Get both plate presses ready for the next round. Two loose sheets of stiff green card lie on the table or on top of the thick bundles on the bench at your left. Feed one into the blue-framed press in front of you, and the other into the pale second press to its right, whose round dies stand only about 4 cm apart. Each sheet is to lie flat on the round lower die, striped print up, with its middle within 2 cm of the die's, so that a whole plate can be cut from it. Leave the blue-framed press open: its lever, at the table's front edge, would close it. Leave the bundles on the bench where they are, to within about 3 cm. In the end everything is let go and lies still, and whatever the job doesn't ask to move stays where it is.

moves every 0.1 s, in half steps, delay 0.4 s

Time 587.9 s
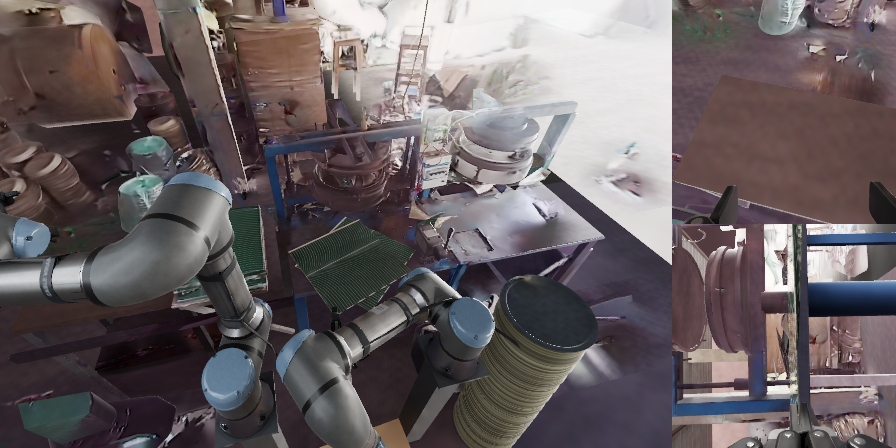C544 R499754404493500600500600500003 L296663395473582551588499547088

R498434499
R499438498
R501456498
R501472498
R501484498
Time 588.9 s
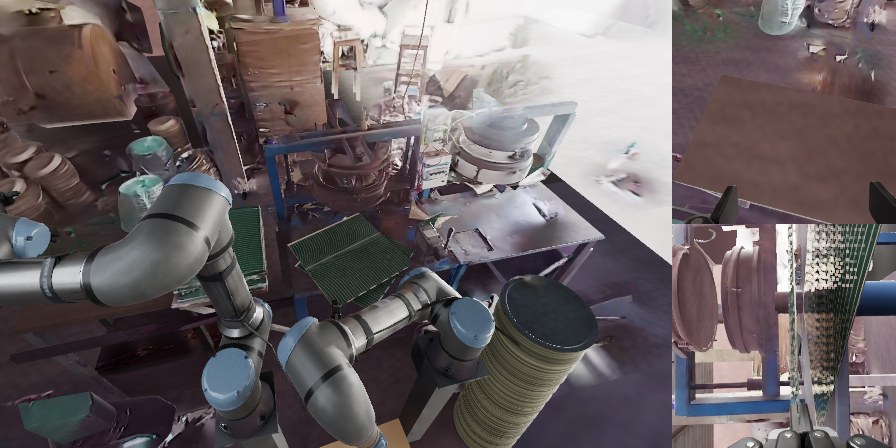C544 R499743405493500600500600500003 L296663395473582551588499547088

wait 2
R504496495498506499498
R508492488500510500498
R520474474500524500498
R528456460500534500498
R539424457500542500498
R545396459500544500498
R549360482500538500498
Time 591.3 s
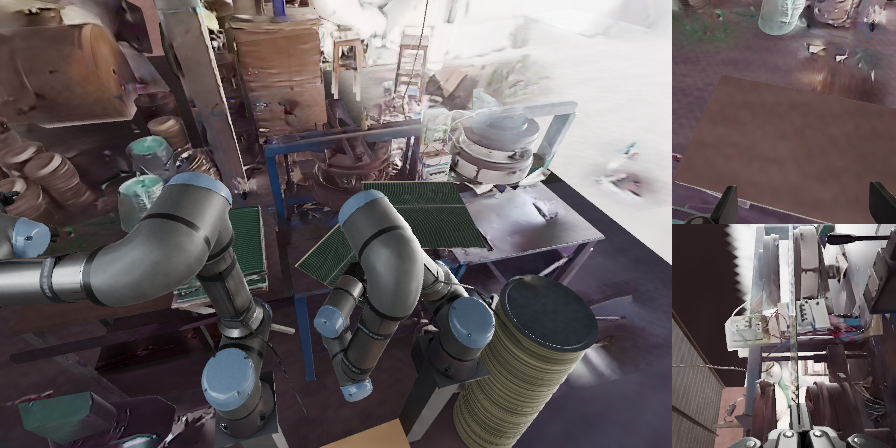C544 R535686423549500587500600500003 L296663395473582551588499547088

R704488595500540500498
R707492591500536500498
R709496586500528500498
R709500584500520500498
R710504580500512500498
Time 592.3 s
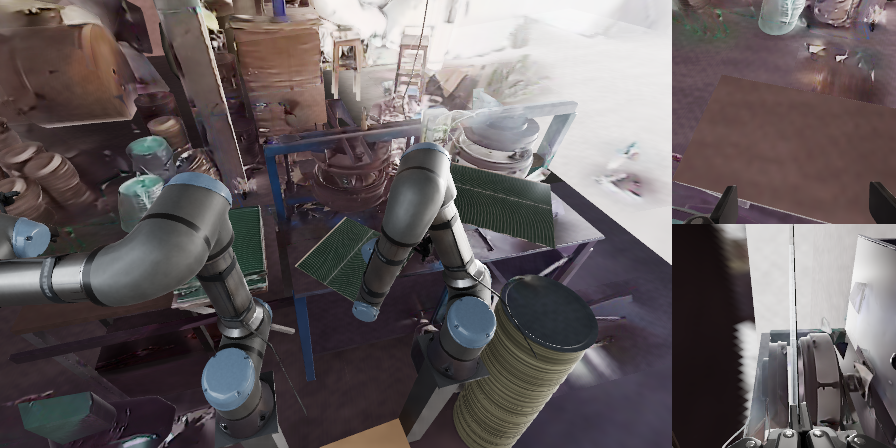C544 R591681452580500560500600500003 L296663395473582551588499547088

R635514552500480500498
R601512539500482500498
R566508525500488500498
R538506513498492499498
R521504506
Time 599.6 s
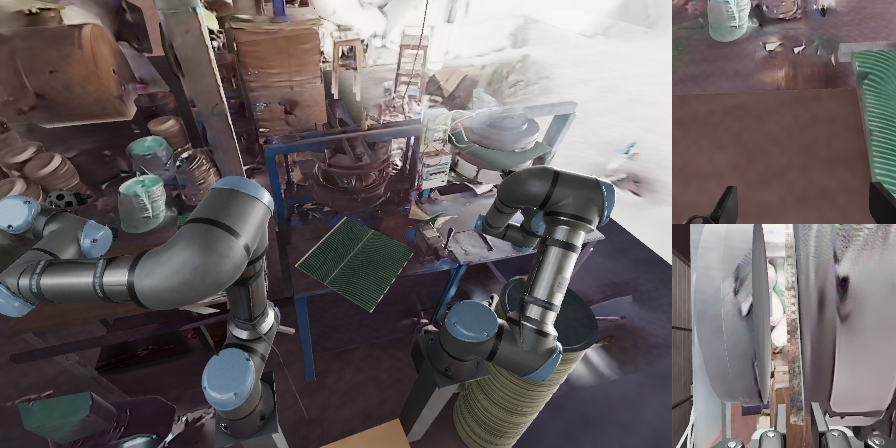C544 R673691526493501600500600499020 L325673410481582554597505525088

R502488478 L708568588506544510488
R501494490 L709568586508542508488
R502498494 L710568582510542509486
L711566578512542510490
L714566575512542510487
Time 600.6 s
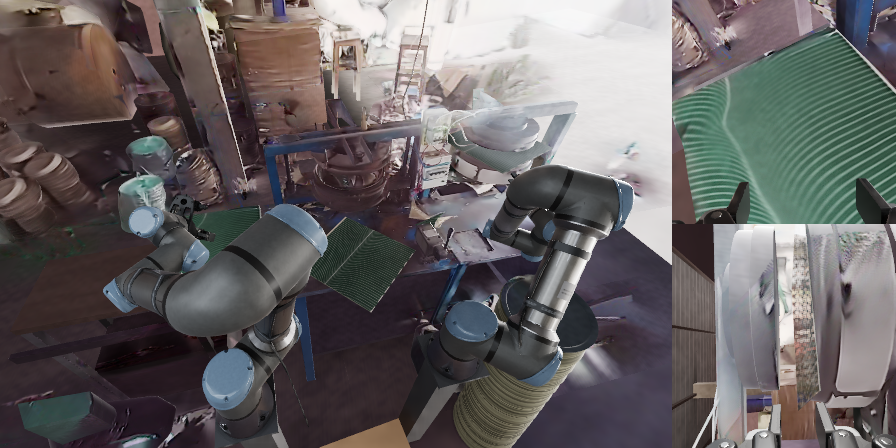C544 R674686511493501600500600499027 L389695438501577563596517479072

L724558546521538512487
L725558541521538512490
L726556532525538515486
L728556525529538516489
L727558514533536522485
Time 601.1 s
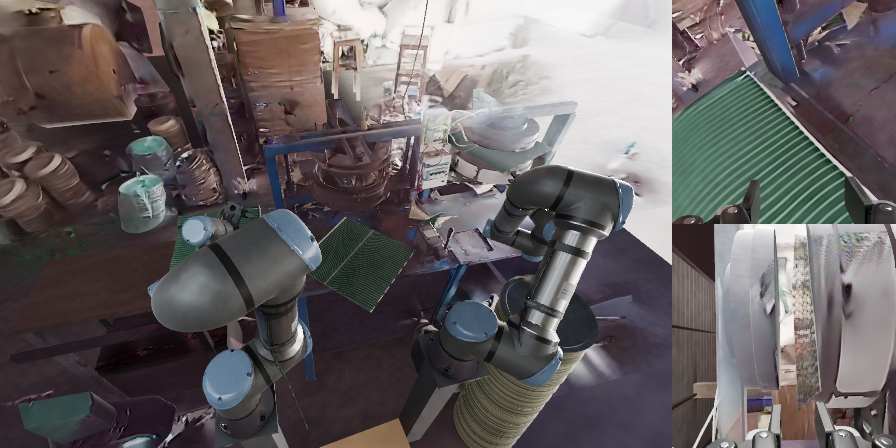C544 R674686511493500600500600500027 L422704448511572568589524461060

L727558504537536525488
L725560482544536529487
L722562465549536532490
L710564432554536538492
L699564406558536543500
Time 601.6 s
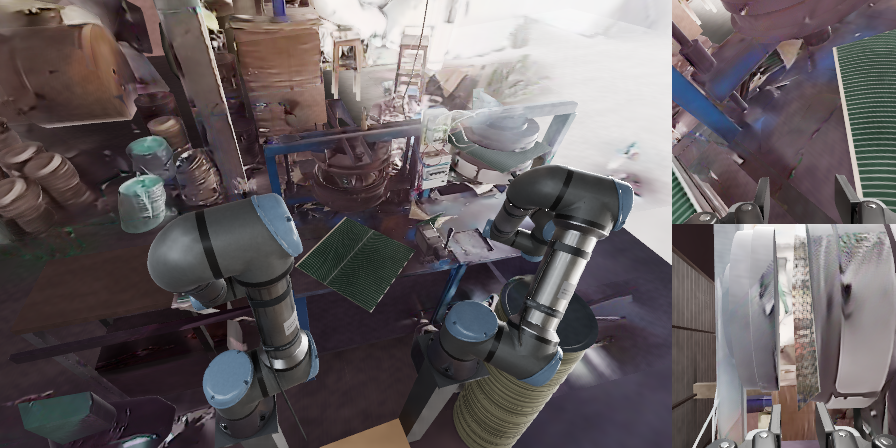C544 R674686511493501600500600500027 L452712453518565574579535449048

L680564376564536547500
L663564350565536549500
L641564330568536552500
L627562315568534554500
L607562304570534555500
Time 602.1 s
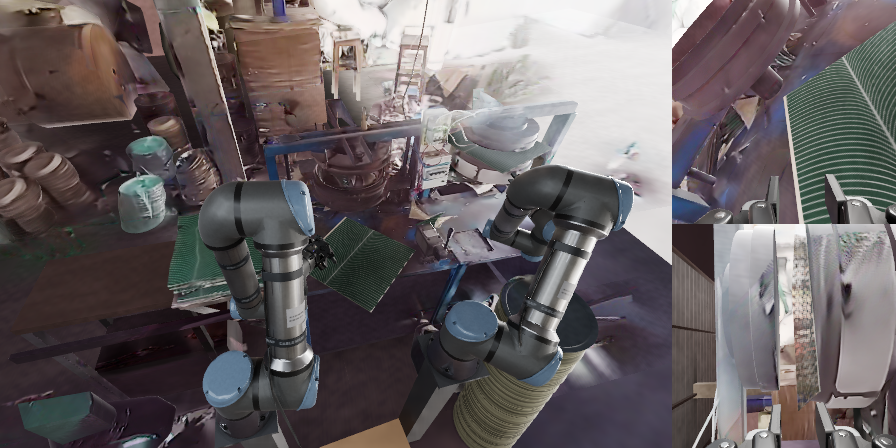C544 R674686511493501600500600500027 L487722448524547585558564449035

L595564296570534555500
L576562303567532550500
L563560312562530546500
L545548347550524535500
L532538380540518528500
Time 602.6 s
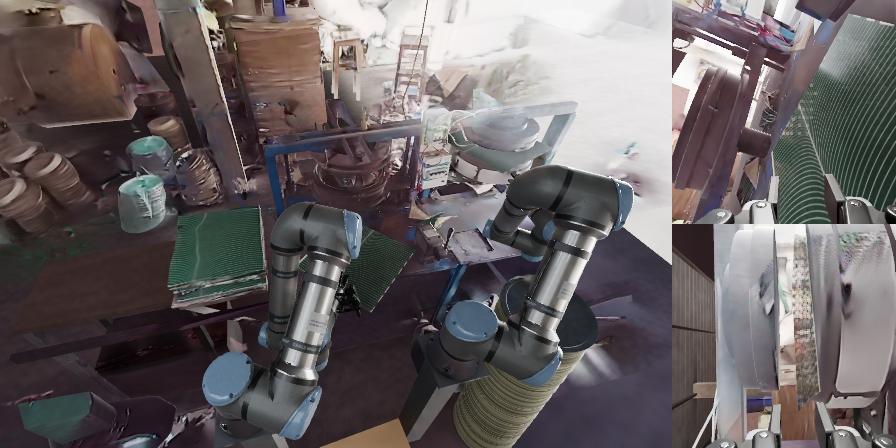C544 R674686511493501600500600499027 L509732424531523592528591468034

L518526422526512518500
L509516453516508511500
L505508474509504507500
L501504488
L502502494
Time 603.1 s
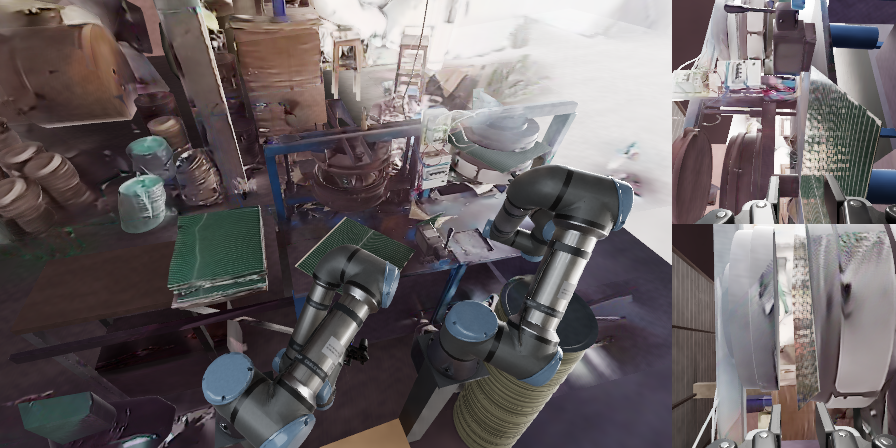C544 R674686511493501600500600499027 L519739399541504591503600495034

hold
hold
hold
hold
hold
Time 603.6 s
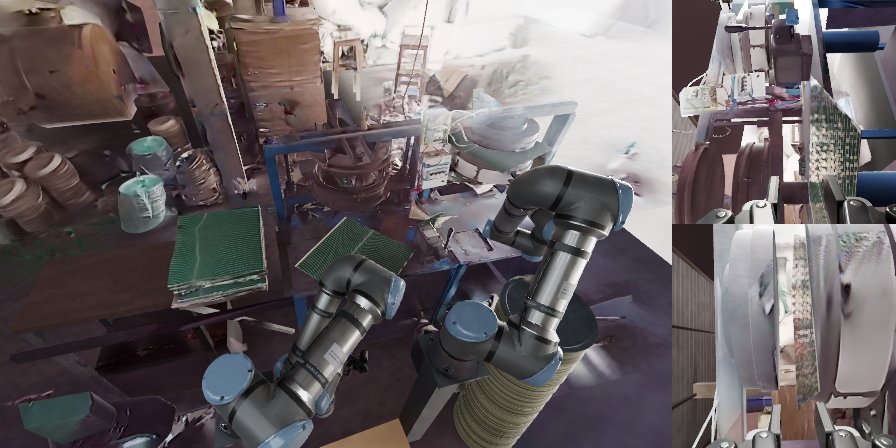C544 R674686511493501600500600499027 L520741395543500590500600500034

L499510502
L499520502
L502546507
L505570512
L511576526
L518578538
L526560555
L532544565
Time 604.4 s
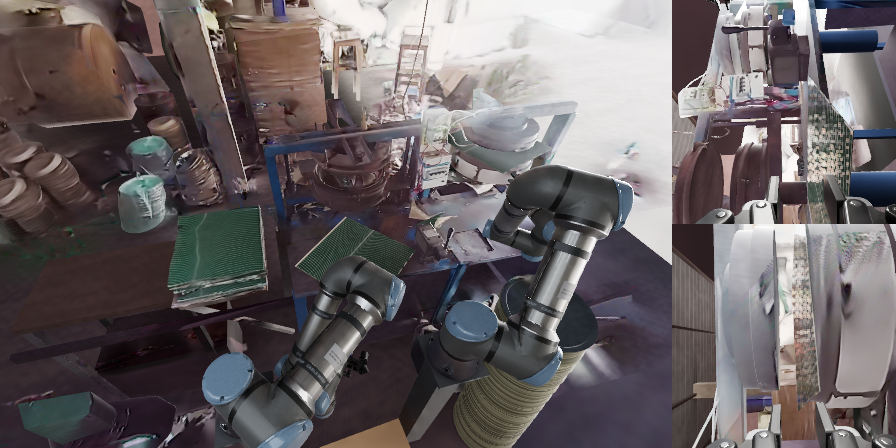C544 R674686511493501600500600499027 L520743395543500590499600500034

L532528569
L534516572
L530506564
L526502555
L518498538501500498466
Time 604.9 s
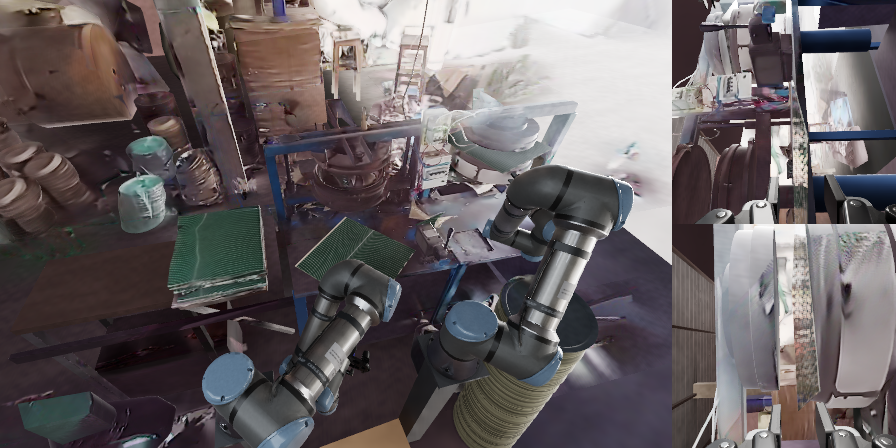C544 R674686511493501600500600499027 L523753401543500590499600500034

L511498526501500498466
L506496514501500498466
L504496507
L501496504500500500474
L501496502500500500489
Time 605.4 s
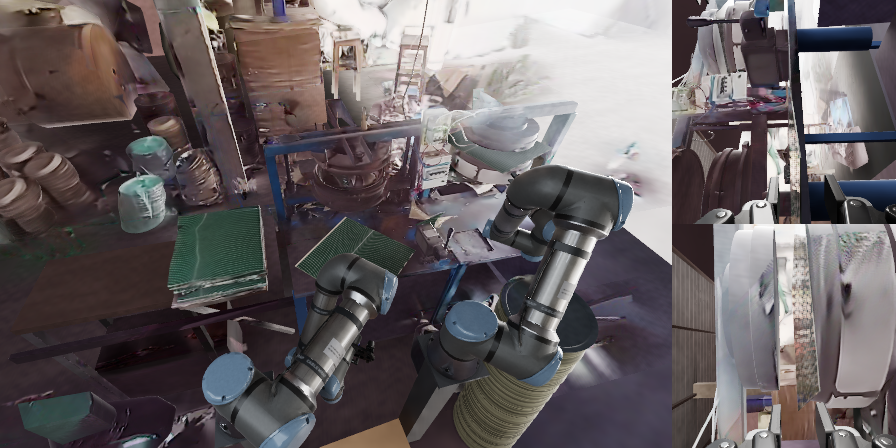C544 R674686511493501600500600499027 L527755409543500590499600500034

L498488501
L496482501
L483466495
L471450492
L456442488
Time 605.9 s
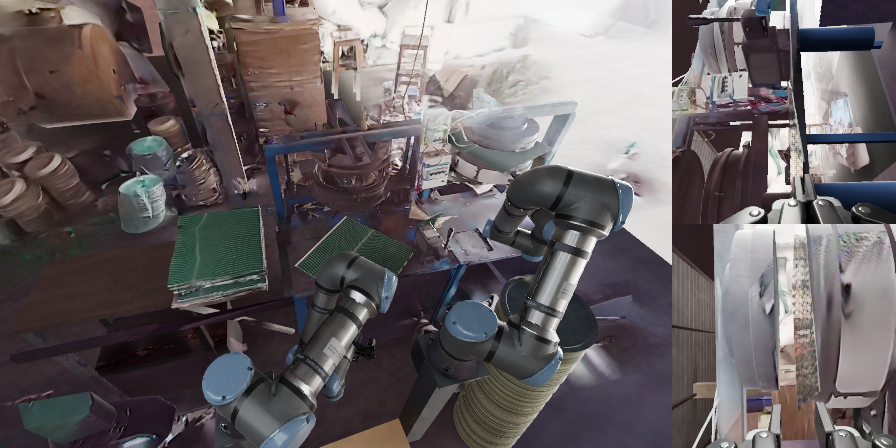C544 R674686511493501600500600499027 L528755411543500590500600500003

L444440486
L446450487
L452462486
L467474491
L479486492
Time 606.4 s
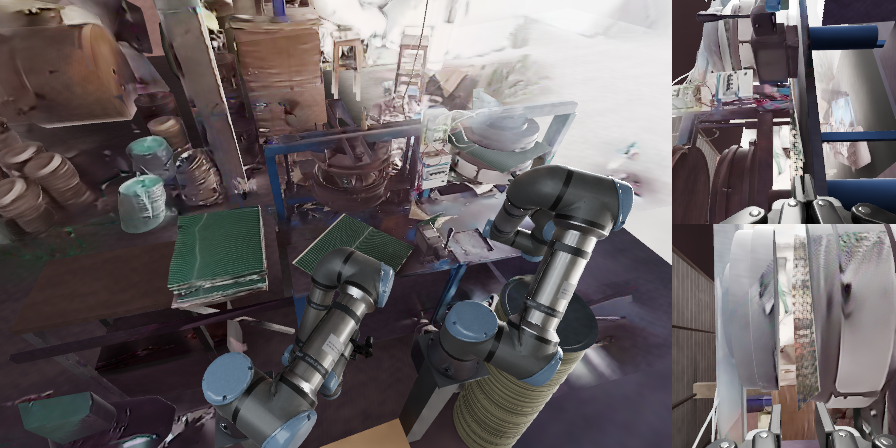C544 R674686511493501600500600499027 L525749410543500590500600500003

L489494495
L495498496
L497500497
hold
hold
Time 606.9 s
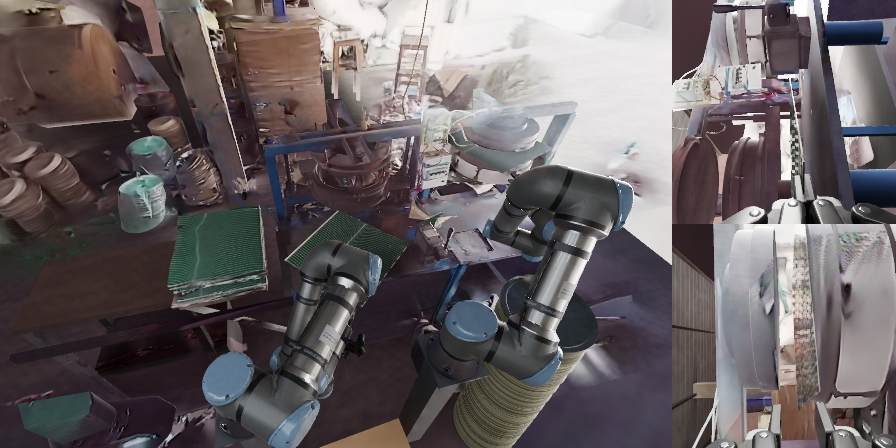C544 R674686511493501600500600499027 L519744409543500590500600500003

hold
hold
hold
hold
hold
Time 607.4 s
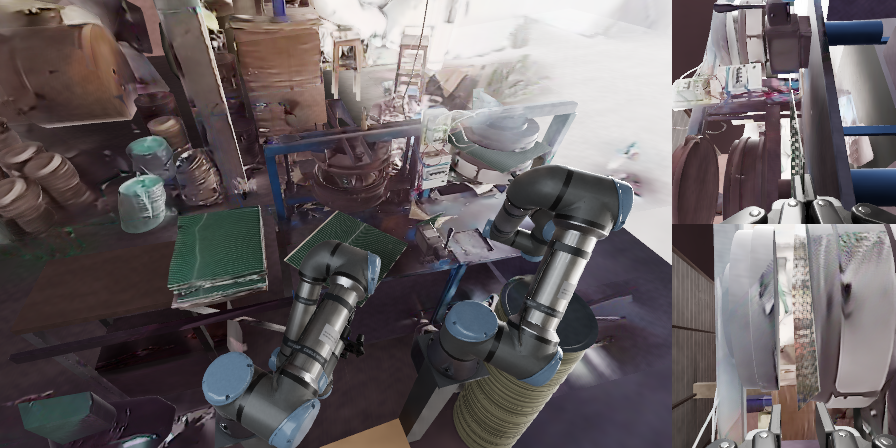C544 R674686511493501600500600499027 L518743409543500590500600500003

L503498488
L507496475
L517492438
L529490404500504500498
L543474371500510500498
L553458347500518500498
L562422345500524500498
L569388351500530500498
L567352382500526500498
L565326408500520500498
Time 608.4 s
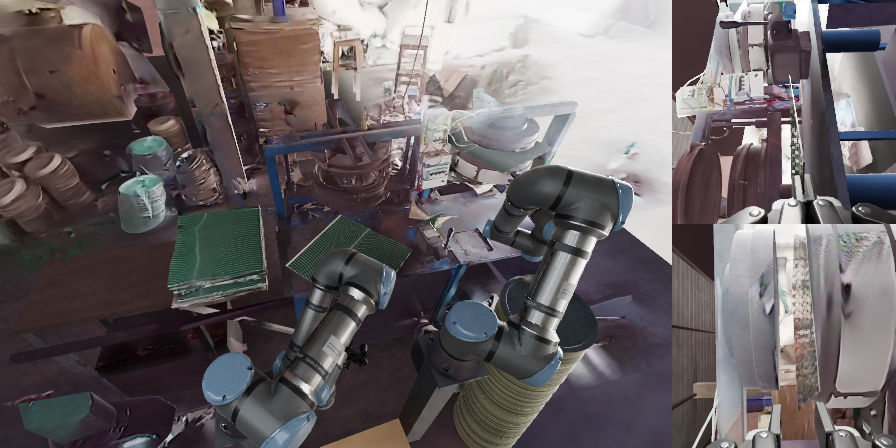C544 R674686511493501600500600499027 L521742398545500589500600500003

L554308455500506500498
L545298494500492500498
L534310543500478500498
L525324582500468500498
L519356626500462500498
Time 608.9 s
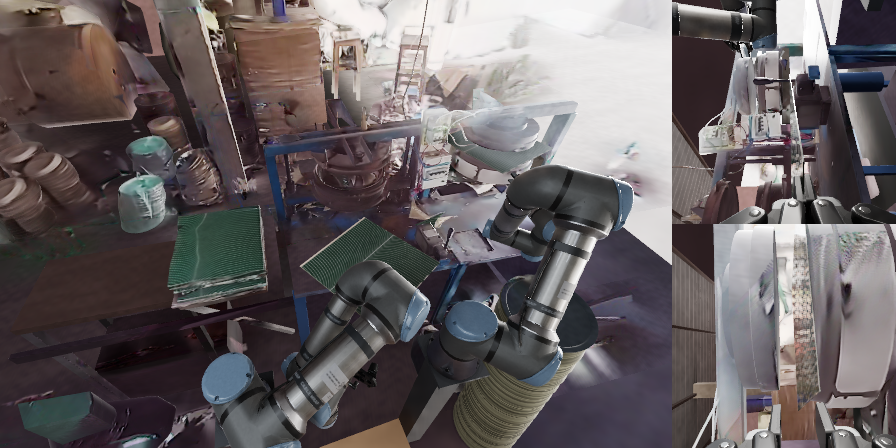C544 R674686511493501600500600499027 L530728380555500583500600500002

L515382660500458500498
L515412689500456500498
L515436706500456500498
L514458716500456500498
L512472722501456498498
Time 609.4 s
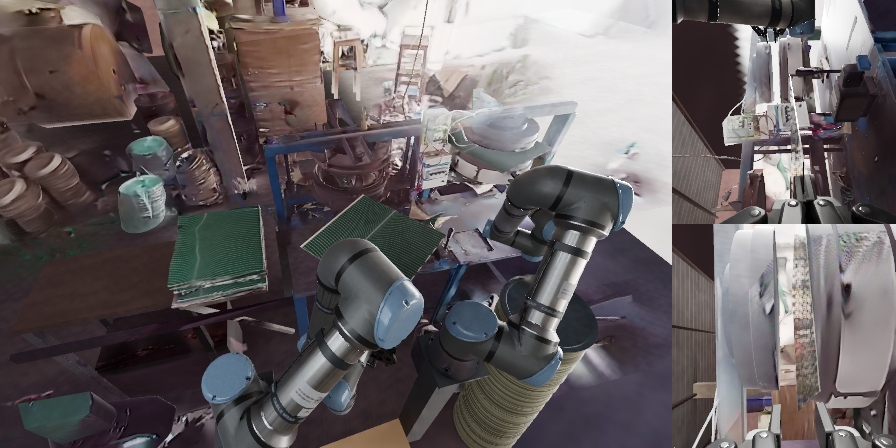C544 R674686511493501600500600499027 L537699386546501589499600500002

L511484726501458498498
L511492726501460498498
L512500724500462500498
L512502722500462500498
L513504711500466500498
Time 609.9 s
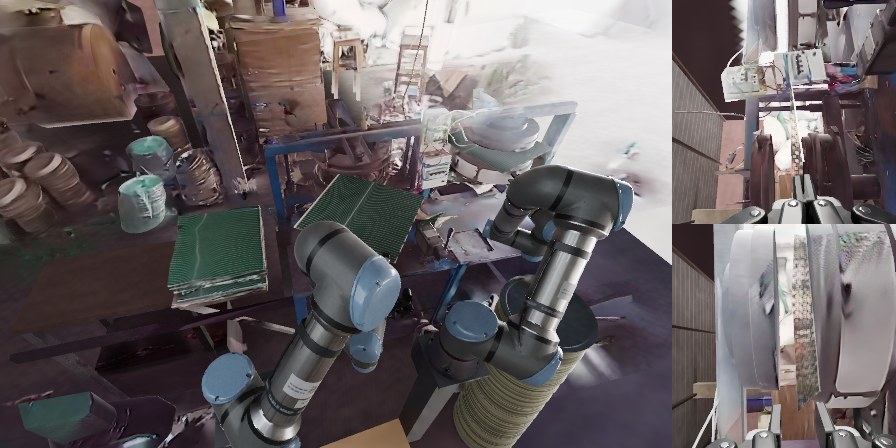C544 R674686511493501600500600499027 L539690416525501597500600499002

L513506703500468500498
L513506689500472500498
L515506677500476500498
L514506664500478500498
L515504652500482500498
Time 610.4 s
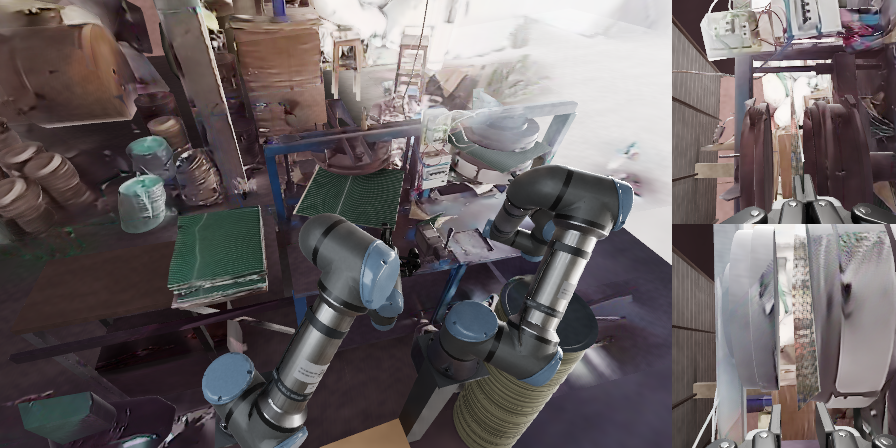C544 R674686511493501600500600499027 L541690449505500600500600500002

L517504640500484500498
L519502632500488500498
L518502621500490500498
L520500614500492500498
L518500605500494500498
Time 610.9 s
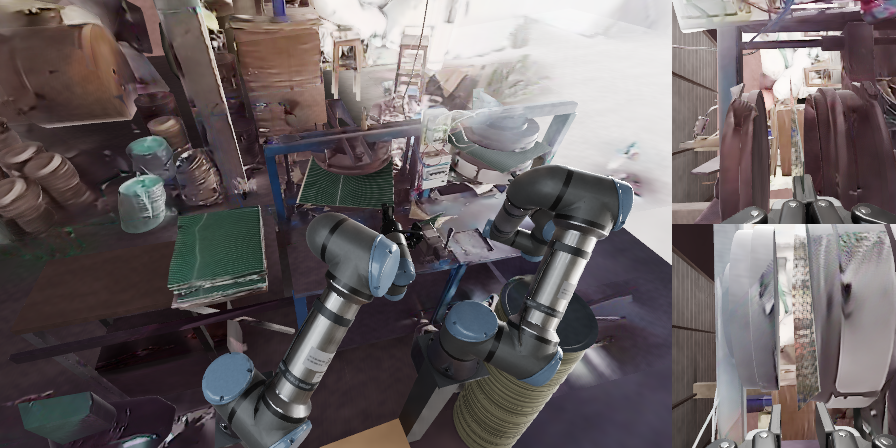C544 R674686511493501600500600499027 L544691475493500600500600500002

L518500599500494500498
L515508585
L514516577
L511528557
L508536540
